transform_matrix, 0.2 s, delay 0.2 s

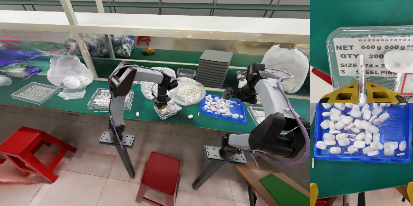R 238 -347 208, 47 -7 -88, -14 -99 0, 92. L 234 73 71, -1 1 -100, 61 -79 -1, 4. Camera -344 25 692, 70 11 -70, 15 -99 0
right matrix: 0.869 -0.144 0.474 0.238 -0.126 -0.990 -0.070 -0.347 0.479 0.001 -0.878 0.208; gripper: 0.092
left matrix: 0.794 0.608 -0.007 0.234 0.608 -0.794 0.010 0.073 0.000 -0.012 -1.000 0.071; gripper: 0.004

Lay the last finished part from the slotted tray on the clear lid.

right matrix: 0.869 -0.144 0.473 0.238 -0.125 -0.990 -0.072 -0.347 0.478 0.003 -0.878 0.208; gripper: 0.093
left matrix: 0.794 0.608 -0.007 0.233 0.608 -0.794 0.010 0.073 0.000 -0.012 -1.000 0.072; gripper: 0.019
